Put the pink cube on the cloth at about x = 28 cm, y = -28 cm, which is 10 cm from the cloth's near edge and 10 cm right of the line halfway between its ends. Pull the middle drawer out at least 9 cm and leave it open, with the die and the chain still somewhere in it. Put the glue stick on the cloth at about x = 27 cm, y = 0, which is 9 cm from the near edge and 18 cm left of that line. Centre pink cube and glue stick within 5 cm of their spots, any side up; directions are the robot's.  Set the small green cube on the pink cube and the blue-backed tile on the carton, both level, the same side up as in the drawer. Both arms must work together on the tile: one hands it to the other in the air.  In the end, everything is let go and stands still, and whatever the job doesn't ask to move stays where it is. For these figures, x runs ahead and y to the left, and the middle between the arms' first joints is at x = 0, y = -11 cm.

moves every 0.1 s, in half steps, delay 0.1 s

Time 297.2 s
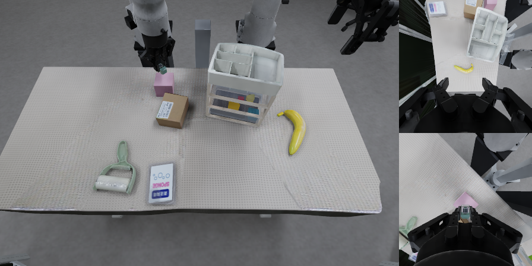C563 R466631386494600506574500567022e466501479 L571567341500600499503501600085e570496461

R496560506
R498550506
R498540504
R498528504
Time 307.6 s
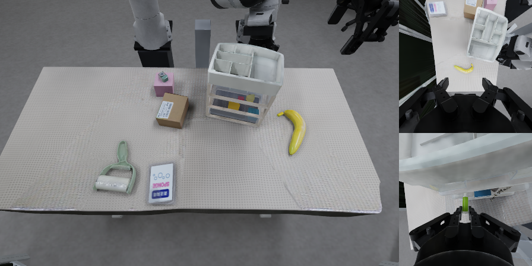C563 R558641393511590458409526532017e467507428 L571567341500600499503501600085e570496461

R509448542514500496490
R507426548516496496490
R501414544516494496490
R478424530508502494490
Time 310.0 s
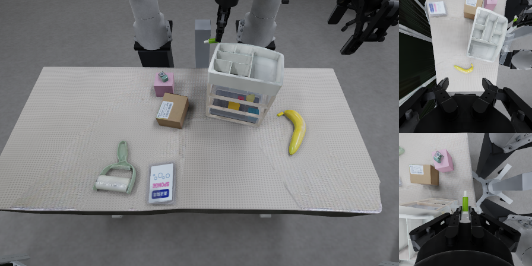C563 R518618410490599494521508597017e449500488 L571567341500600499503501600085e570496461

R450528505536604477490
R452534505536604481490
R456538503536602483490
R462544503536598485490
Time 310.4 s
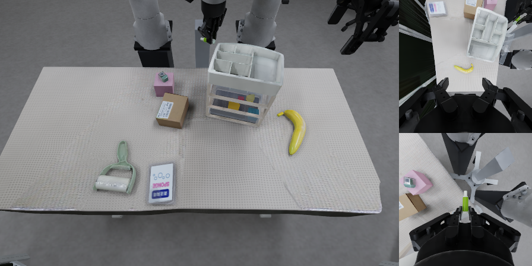C563 R512622412503599514566487574017e448499485 L571567341500600499503501600085e570496461

R468548504536596487490
R472550504534592491490
R476550502534586493490
R478554500532584498490
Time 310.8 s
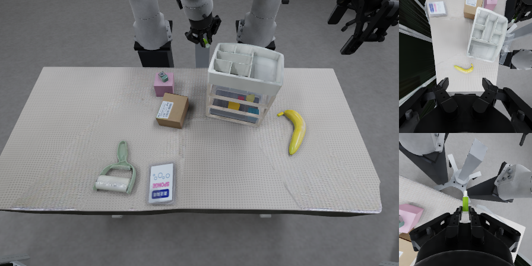C563 R507628414519594528591472532017e449498480 L571567341500600499503501600085e570496461

R480558496530586500490
R482560494528582502490
R482562494526578504490
R484566494524574508490
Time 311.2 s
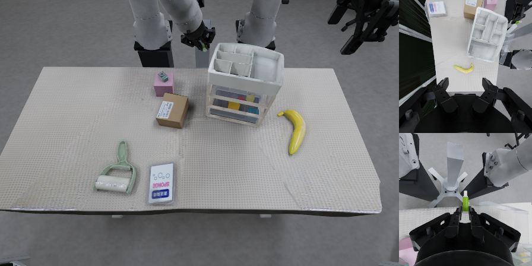C563 R506635416532588535595470489017e451497473 L571567341500600499503501600085e570496461

R484570494522572512490
R484570494522568514490
R486568496520564514490
R486556494516550512490
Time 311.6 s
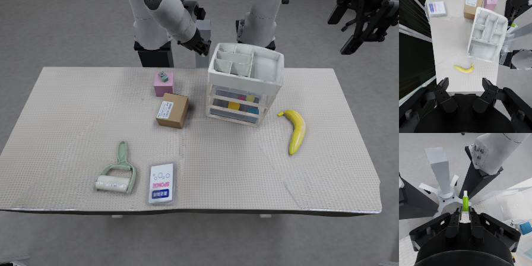C563 R505643418540585535586479454017e453497463 L571567341500600499503501600085e570496461

R488546492510538510490
R488530488504524508490
R490520484498516506490
R492512482496510504490
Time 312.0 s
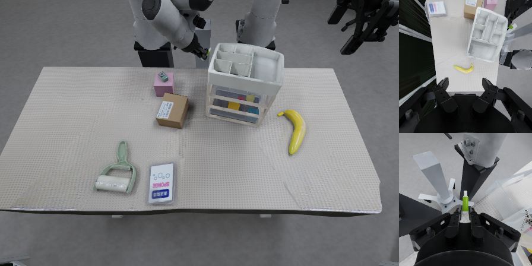C563 R505648420542583535578486439017e455497455 L571567341500600499503501600085e570496461

R492508480494508502490
R494506480494506502490
R492506480494506502490
R494506484494504502490
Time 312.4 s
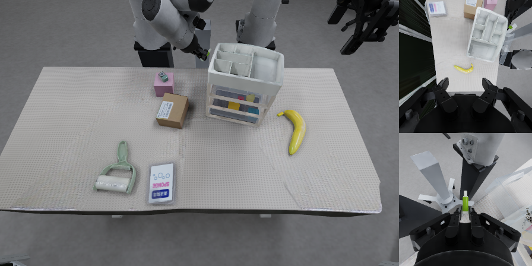C563 R504649419542584534577487437017e455497455 L571567341500600499503501600085e570496461

R496504490
R498504494
hold
hold
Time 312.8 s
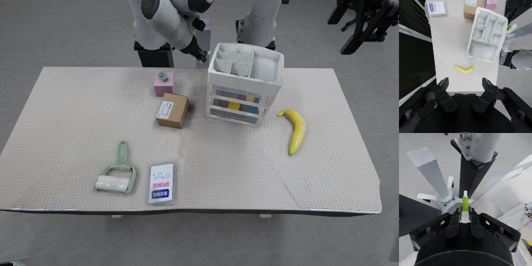C563 R504650417542585532575487436017e456497454 L571567341500600499503501600085e570496461

hold
hold
hold
hold
R510504494500512498490
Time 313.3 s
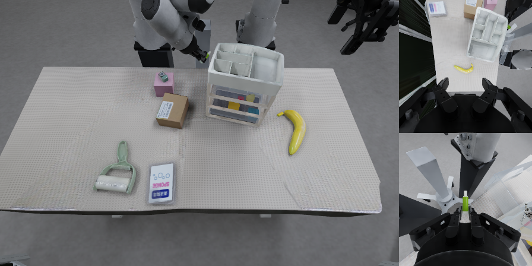C563 R504650417542585532576486436017e456497454 L571567341500600499503501600085e570496461

R520508488500524498490
R536516479504542496490
R550522473506554494490
R558526469508562492490
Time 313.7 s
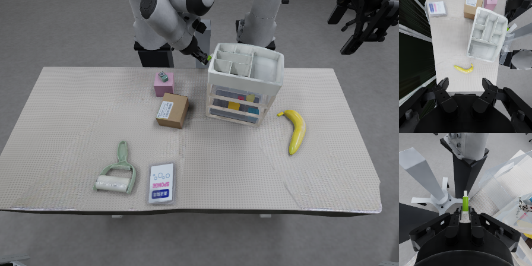C563 R507650414548584525565485425017e457498452 L571567341500600499503501600085e570496461

R564530469510564492490
R558528471512560492490
R554526471512554490490
R542522473516558490490
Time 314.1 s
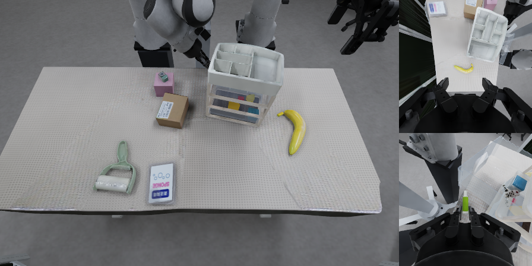C563 R515654410559580510536485408017e459500444 L571567341500600499503501600085e570496461

R532518476518564490490
R524514478522568490490
R520512478522570488490
R520508476524570482490
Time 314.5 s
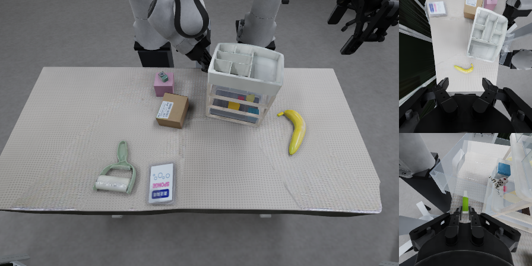C563 R519656406564577496502493400017e461502437 L571567341500600499503501600085e570496461

R522506476524570478490
R524504478518550480490
R522504480512532486490
R522502482506516490490
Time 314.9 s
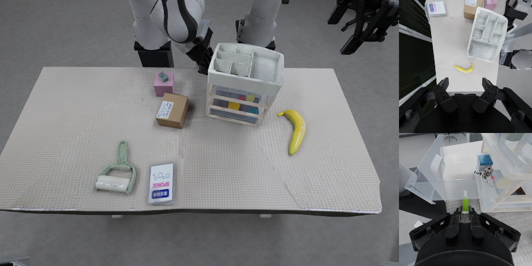C563 R521658405566573483471504404017e462503433 L571567341500600499503501600085e570496461

R522502484504510492490
R518502488502506492490
R514502490502504494490
R510502494502502494490
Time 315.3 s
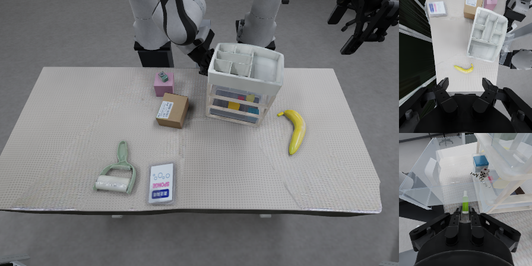C563 R522658403566572481467506406017e462504431 L571567341500600499503501600085e570496461

R508502494
R508502494
R508502494
R506502496
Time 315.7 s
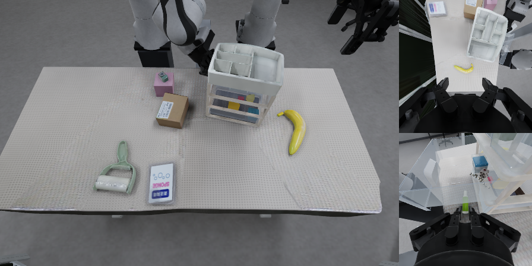C563 R523658403567572481467506406017e462504431 L571567341500600499503501600085e570496461

R506502498
R506502500
R504502500
R504502502
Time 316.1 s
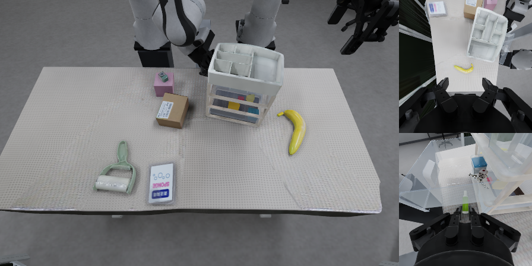C563 R523658402567571480466506406017e462505430 L571567341500600499503501600085e570496461

R504502502
R504502502
R504502502502500500514
R504502502502500500510
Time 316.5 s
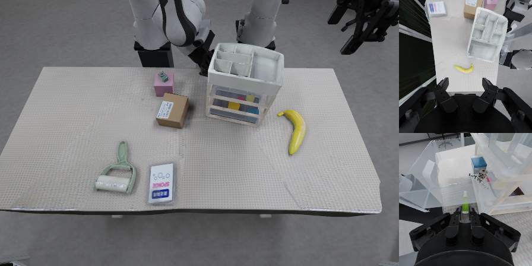C563 R523658402568571480466506406017e462505430 L571567341500600499503501600085e570496461

R502502502502500500510
hold
R504496500
R504492498
